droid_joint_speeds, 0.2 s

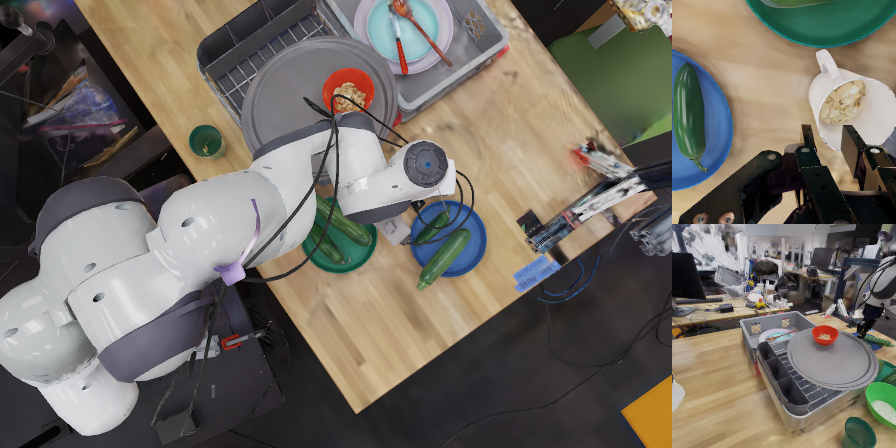R joints 14 30 -11 -113 12 142 -26, 607 43 124, -1 4 -100, -33 94 4, 27. Camera 438 -36 1140, 3 6 -100, 90 -43 0

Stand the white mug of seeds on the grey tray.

[-0.03, 0.21, 0.04, 0.03, 0.07, 0.17, -0.05, 0.70]
